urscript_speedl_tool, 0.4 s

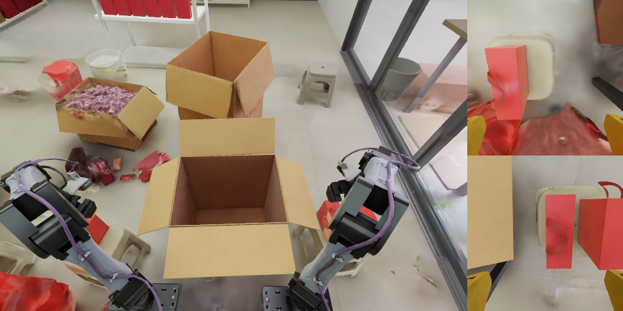R 397 725 410, -2 99 17, 99 0 11, 92. L -547 720 360, 5 99 12, 97 -2 -23, 92. Camera 815, -1 77 64, 100 1 0

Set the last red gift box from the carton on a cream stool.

speedl(in_tool([0.001, 0.000, 0.003, 0.00, 0.00, 0.00]), a=5) # right
rq_move(0) # right
speedl(in_tool([0.000, 0.000, 0.000, 0.00, 0.00, 0.00]), a=5) # left
rq_move(0) # left
